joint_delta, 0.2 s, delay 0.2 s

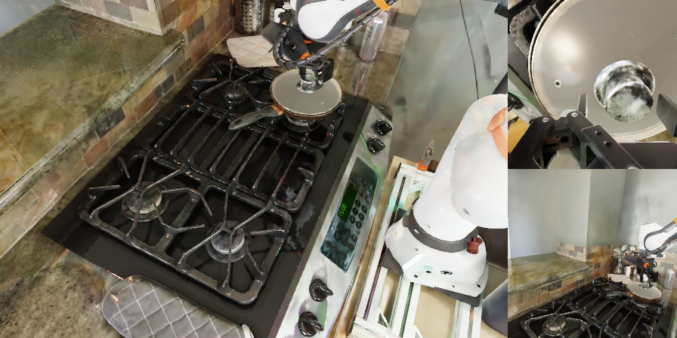R joints 0 -12 -28 -142 -19 130 106, 384 -237 136, -8 -15 -99, 86 -51 1, 69. Camera 189 482 685, 28 -55 -79, -89 -45 0

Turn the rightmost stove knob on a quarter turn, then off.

R442374474453522458518519
